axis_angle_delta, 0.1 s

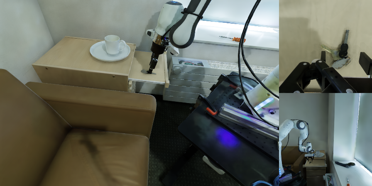R 529 92 39, 13 10 -99, -63 78 -1, 62. Camera 106 624 519, 47 -50 -72, -68 -73 6

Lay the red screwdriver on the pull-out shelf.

position: -1.1 -5.2 5.4; rotation: -0.49 0.80 0.34 0.8; gripper: 6.2
